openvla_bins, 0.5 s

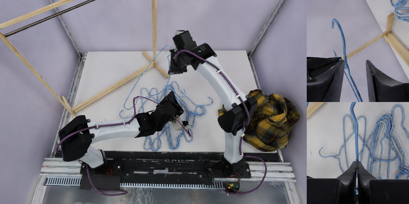R 80 -146 878, -32 -6 95, 95 5 32, 3. L 79 -27 868, 49 -49 72, -51 51 69, 35. Camera 962, -3 -49 -87

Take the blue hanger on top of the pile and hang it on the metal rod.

128 128 127 128 128 128 0 128 127 130 128 128 128 104
